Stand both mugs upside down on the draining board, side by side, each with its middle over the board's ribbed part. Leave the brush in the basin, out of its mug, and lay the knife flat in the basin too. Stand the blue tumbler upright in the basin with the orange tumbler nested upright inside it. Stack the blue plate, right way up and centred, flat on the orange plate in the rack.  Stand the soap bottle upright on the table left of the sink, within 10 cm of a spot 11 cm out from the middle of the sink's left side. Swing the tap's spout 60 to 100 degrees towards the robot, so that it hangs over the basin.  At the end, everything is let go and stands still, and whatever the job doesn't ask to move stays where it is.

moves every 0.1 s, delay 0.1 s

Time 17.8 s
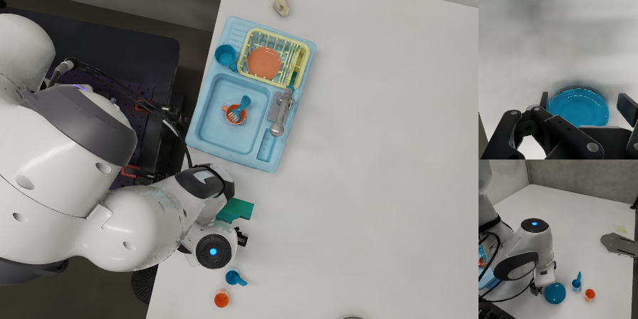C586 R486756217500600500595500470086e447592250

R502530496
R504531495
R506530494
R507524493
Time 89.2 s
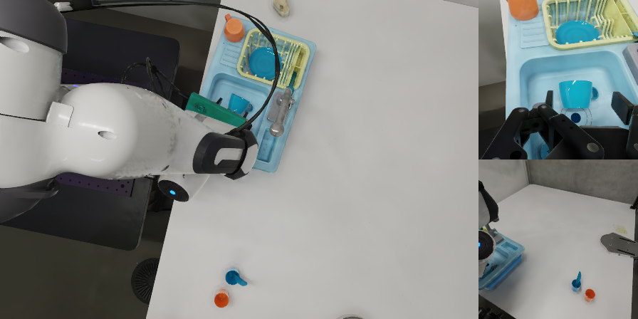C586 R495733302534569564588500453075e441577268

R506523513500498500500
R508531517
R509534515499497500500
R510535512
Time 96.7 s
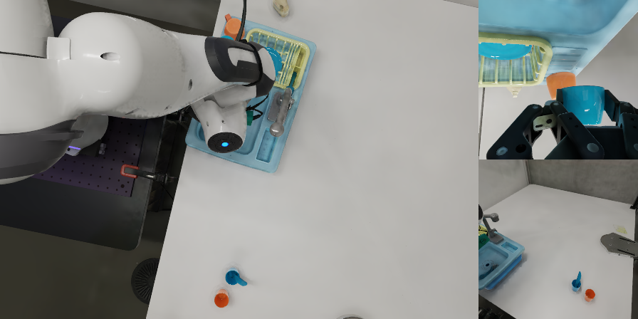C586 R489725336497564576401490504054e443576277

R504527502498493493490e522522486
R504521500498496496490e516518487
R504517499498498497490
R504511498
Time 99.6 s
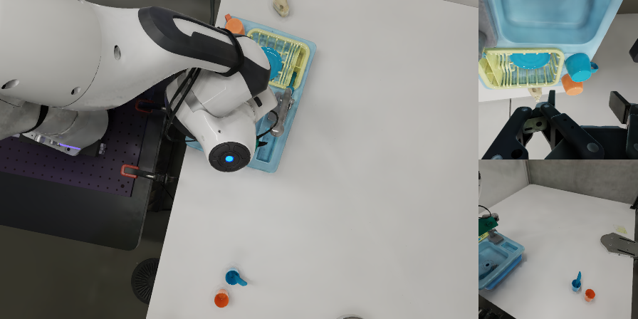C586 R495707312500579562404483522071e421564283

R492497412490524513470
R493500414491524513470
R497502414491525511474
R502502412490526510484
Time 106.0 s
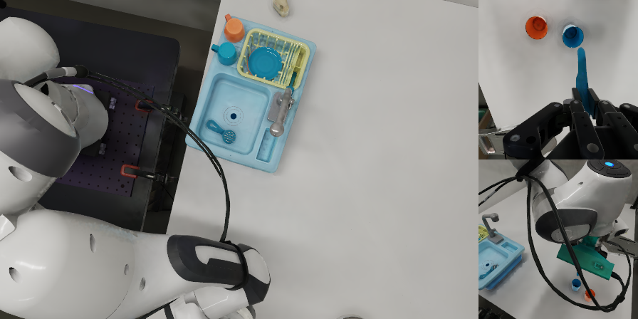C586 R504716181520598498526496597016e433580252

R479461583509508509490
R475483592509509509490
R472497594508509510490
R471506592507508510490
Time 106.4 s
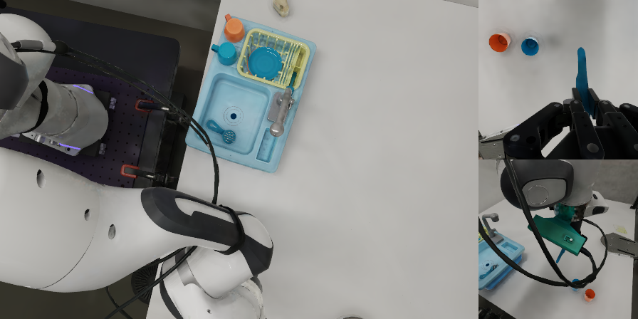C586 R505706203515599506535489593016e427571263

R472509590507508509490
R473510588506508509490
R475510586506508508490
R477510584505508507490
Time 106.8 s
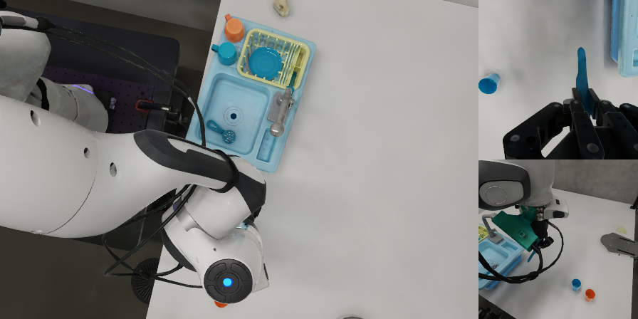C586 R501711230507599514543485589016e425567271

R479511583505509506490
R481512583505509506490
R481514582505509506490
R482516580504509506490
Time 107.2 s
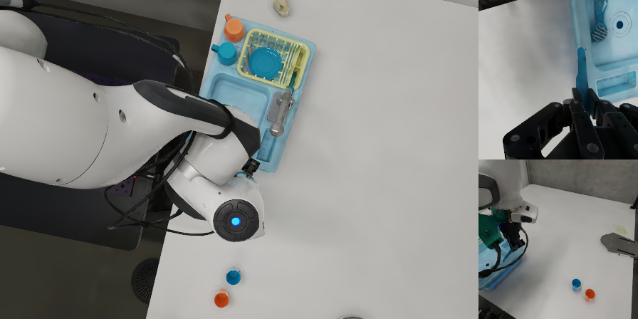C586 R499716256501598520552482584016e425566276

R483517578504509507490
R484521576504509507490
R485526574504509507490
R487531560503508506490
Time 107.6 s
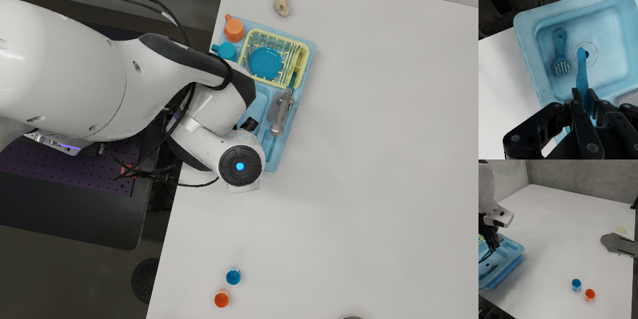C586 R496721281497596526560481578016e429567281

R488534546503507506490
R490540525502505505490
R493545509501504504490
R498543500501503503490
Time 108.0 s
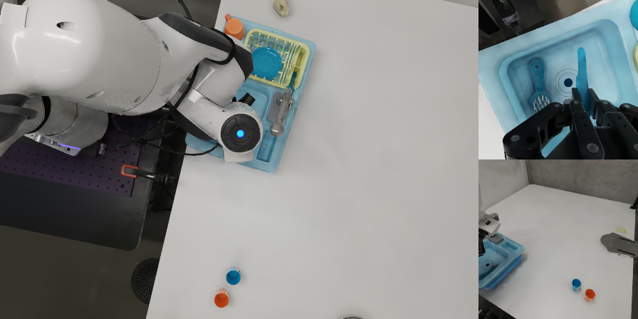C586 R493731296493595529566482573016e437571283

R501540499e535528481
R504532497
R506525496
R505515495
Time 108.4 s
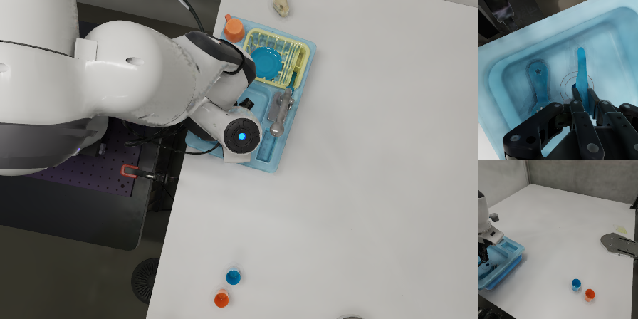C586 R493743296492595529569484571016e446578279

R503507496
R501502497
R500500498
R499500498
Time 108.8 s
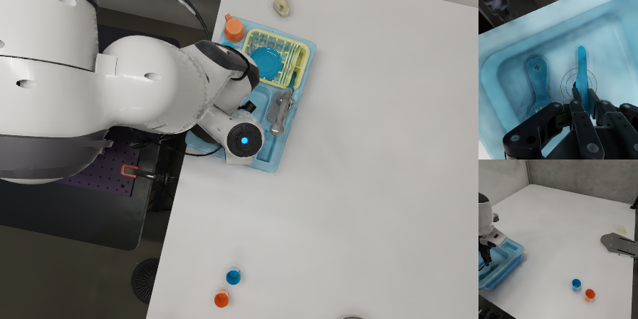C586 R494745296492595530569483570016e449581277

R499500498
R498500498
R498500498
R498500498
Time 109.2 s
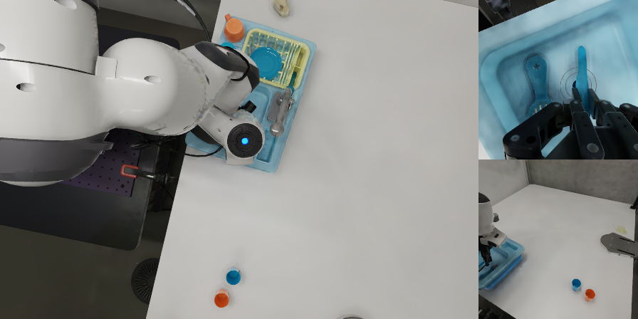C586 R494745296492595530568483571016e449581277

R498500499
hold
hold
hold
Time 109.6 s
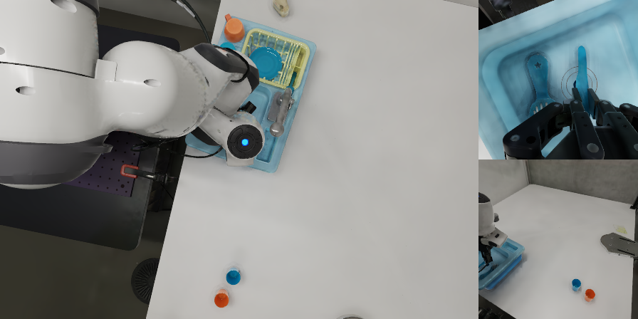C586 R494745295492595530567483572016e449581276

R498500500500500500514
R498499500500500500511
R496491496500500500511
R494482492
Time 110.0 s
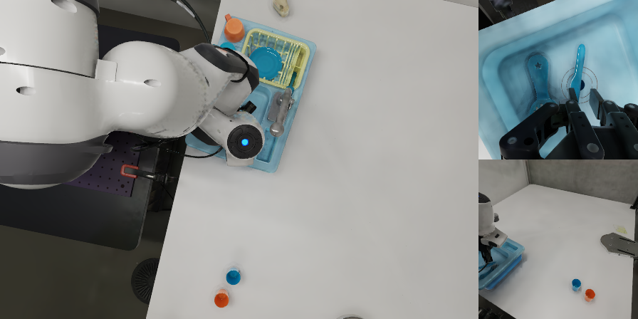C586 R494745295492595530567483572026e449581276

R493466490499499499500
R493450489499498499500
R496443485499495499500
R498440480498493499500
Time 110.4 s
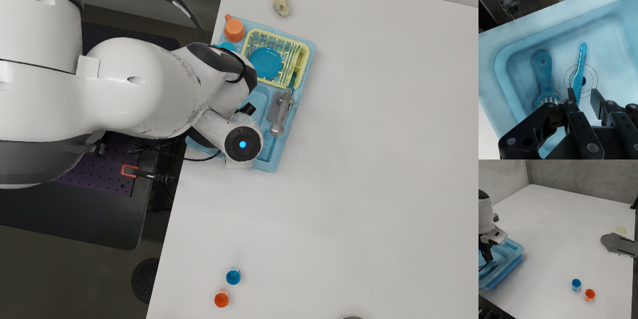C586 R494740293493595529566482573027e445578277

R500450460497489499500
R499462442496486499500
R497477425495483498500
R496489416496481498500
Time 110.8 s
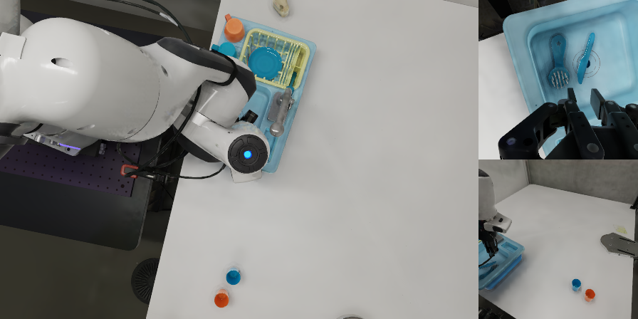C586 R495728278493597523553484583027e434571277

R498497413496480499500
R500502413497479499500
R503506414497478500540
R504510414497478501540
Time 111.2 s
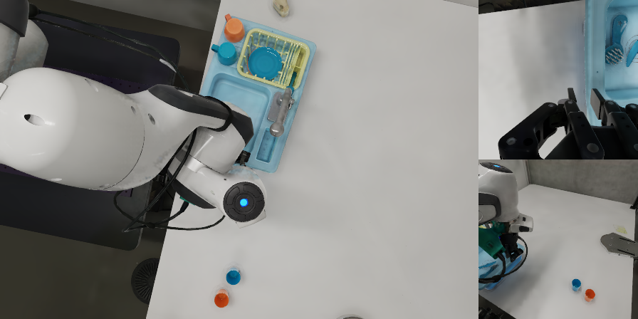C586 R493727253492598516536488593028e433571271

R505513414497478501537
R506514413497478501528
R506515412497478502519
R506516411496478502510
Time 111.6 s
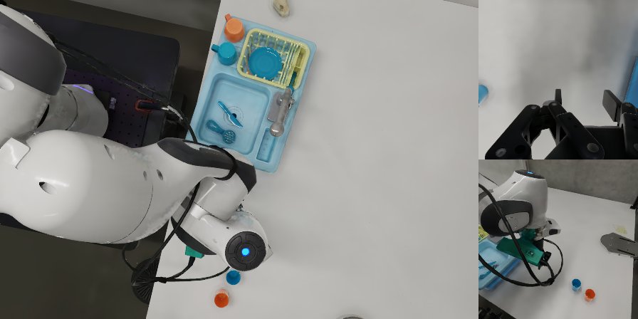C586 R493731227491599509514492599061e436576262

R507517410496478503500
R507518410496478503500
R507520416497480503500
R507521422497481504500
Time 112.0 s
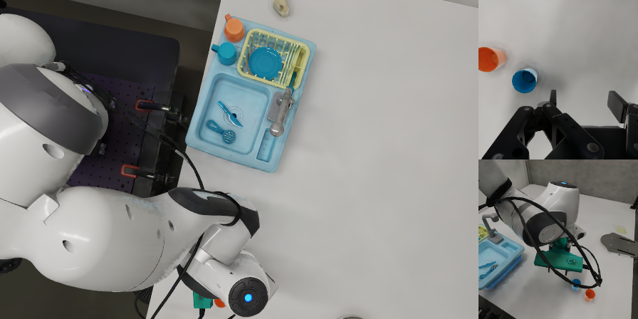C586 R493736201489599501491498600067e440584252

R506522443498485504500
R507522461498489503500e511530478
R507515480499493503500e508520487
R508507490500497502500
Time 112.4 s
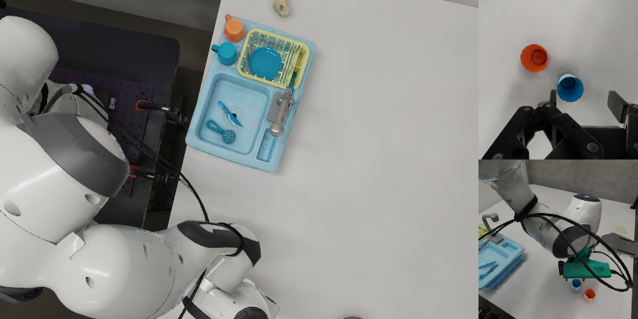C586 R493743185487599497477500597067e443593244

R509500494
R508496495
R506494496
R504495496
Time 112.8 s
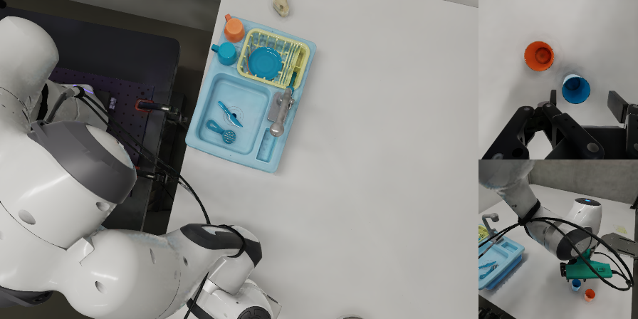C586 R494745184487599496475500597067e444596243

R503496497
R502498498
R501499500
hold
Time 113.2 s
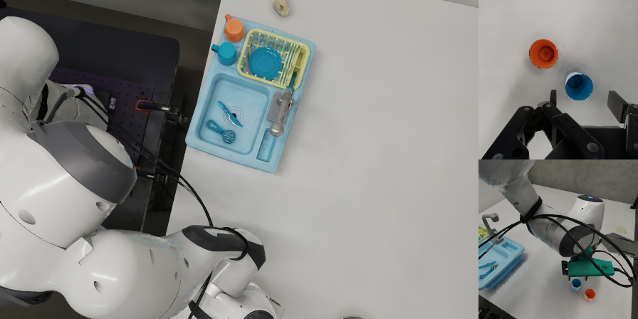C586 R495743183486599497475500597067e444596243

hold
hold
hold
hold
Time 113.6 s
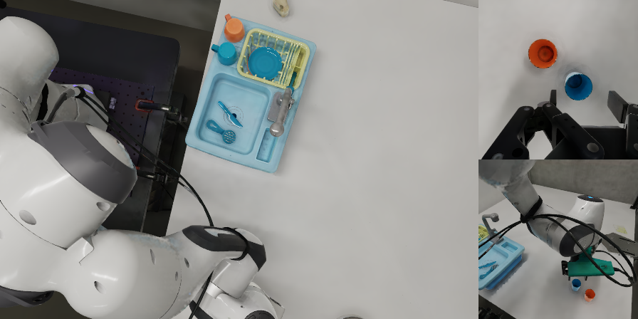C586 R495744183486599497475499597067e444596243

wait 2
R499508499
R499517498
R498525498
R498531497
R499530496
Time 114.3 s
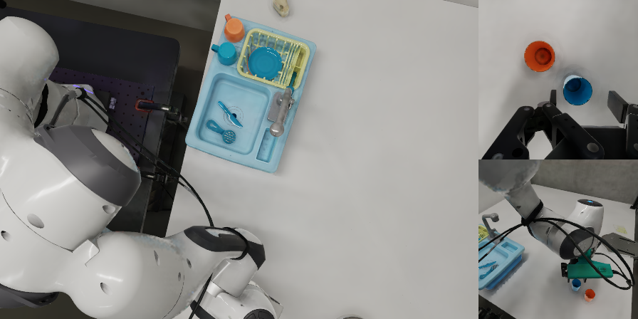C586 R494747184485599498475498597067e445598242

R500527496
R502517495498499498500
R503509495498499498500
R504503495498499498500
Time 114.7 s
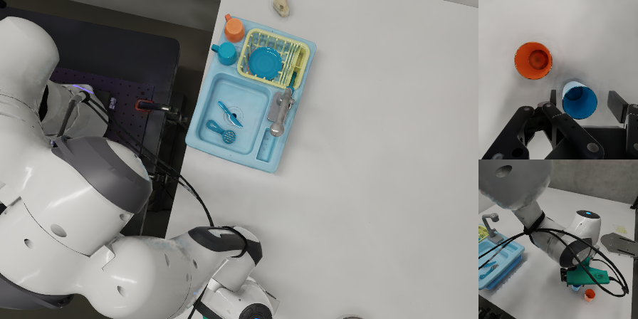C586 R492755184484599499475497597067e447603239

R503500495498500498500
R503500496498500498460
R502500496498500498460
R501500497498500499460
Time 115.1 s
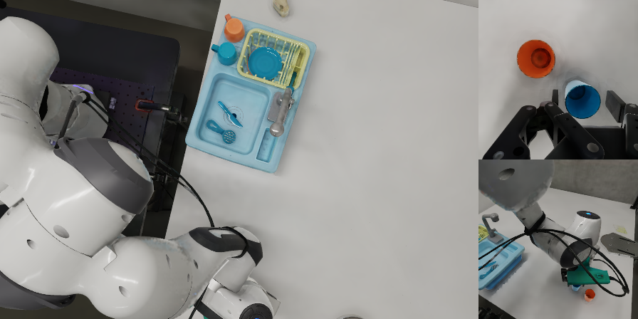C586 R493755183485599498475498597059e447603239

R499501498499500499460
R497493502499500500460
R496486506499499500460
R495472508499498500460
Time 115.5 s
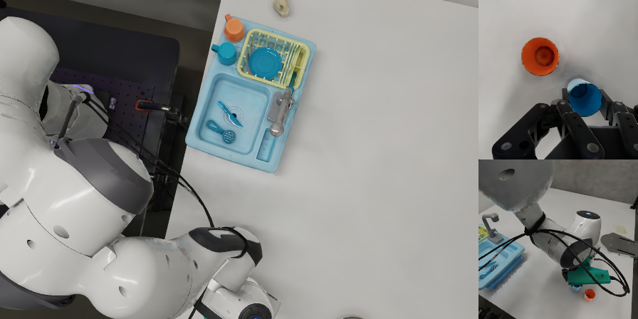C586 R494755182486599497474499597041e447603239

R495459510500497500460
R497446525500494500490
R498438540501491500490
R497437564502488501490
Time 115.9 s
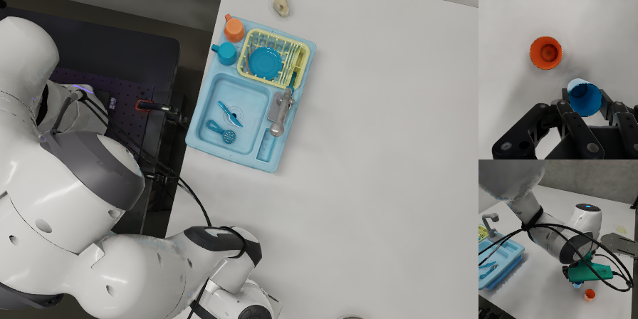C586 R495747183488599495471501596041e445598242

R495440580502486502490
R491445591502485502490
R488449595502485502490
R486453594501486502490
